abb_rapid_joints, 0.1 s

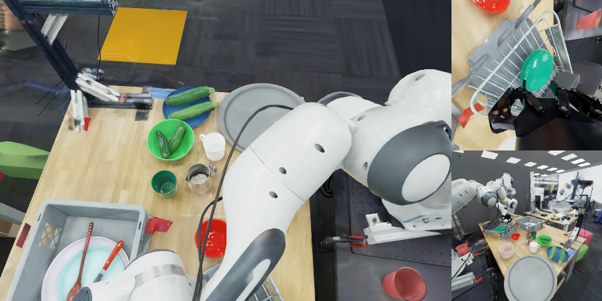R joints 7 59 37 -69 -8 96 -43, 501 405 154, -55 9 -83, -82 14 56, 66. Camera 480 323 909, 6 -45 -89, -99 -14 0
MoveAbsJ [7.0,59.5,37.4,-69.2,-8.3,96.5,-42.6], vmax, fine, tool0;
g_MoveTo 66.1;

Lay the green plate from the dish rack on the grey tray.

MoveAbsJ [7.7,62.5,36.2,-70.7,-9.3,101.3,-43.0], vmax, fine, tool0;
g_MoveTo 69.5;
